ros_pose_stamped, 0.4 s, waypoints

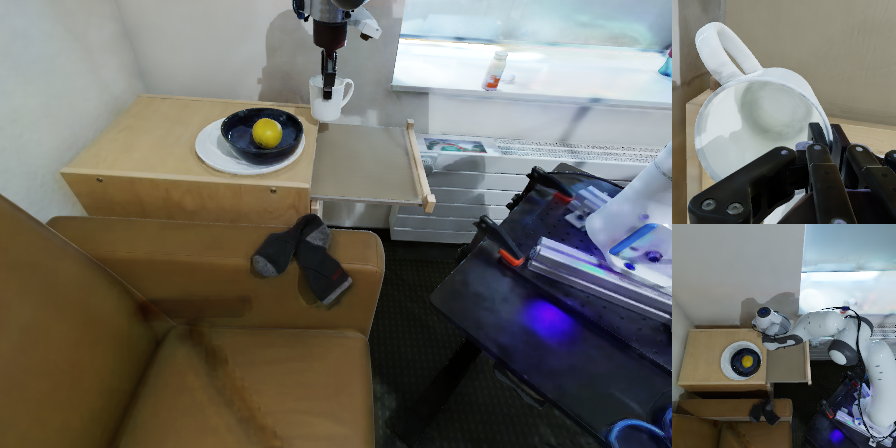R 679 75 108, 2 -3 -100, -77 64 -4, 6. Camera 101 633 468, 47 -51 -72, -69 -72 6
pose: {position: {x: 0.6787, y: 0.0754, z: 0.1080}, orientation: {x: -0.424, y: 0.905, z: -0.018, w: 0.003}}
gripper: {position: 0.0063}

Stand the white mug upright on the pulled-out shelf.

pose: {position: {x: 0.5750, y: 0.0211, z: 0.0972}, orientation: {x: -0.421, y: 0.907, z: -0.020, w: 0.012}}
gripper: {position: 0.0001}
